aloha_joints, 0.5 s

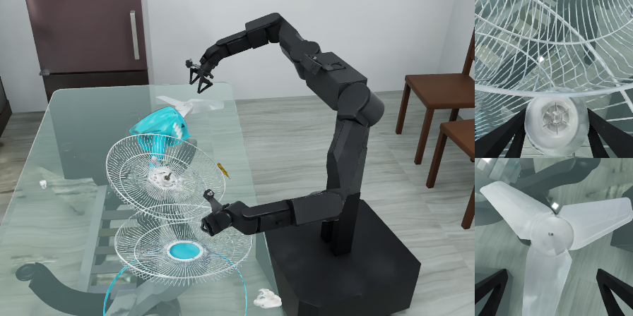R joints -64 93 87 -73 -88 24 33, 357 -633 118, 55 5 -84, 10 -100 1, 99. L joints 44 -31 -27 55 41 -62 -46, 552 220 29, 31 -63 -71, -90 -44 0, 61. Camera 907 1487 1201, -28 -78 -56, -94 34 0
[0.763, -0.533, -0.467, 0.961, 0.716, -1.090, -0.811, 0.61, -1.116, 1.618, 1.520, -1.281, -1.530, 0.421, 0.571, 0.99]

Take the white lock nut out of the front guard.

[0.738, -0.641, -0.460, 1.166, 0.998, -1.008, -1.040, 0.21, -1.116, 1.618, 1.520, -1.281, -1.530, 0.421, 0.571, 1.00]
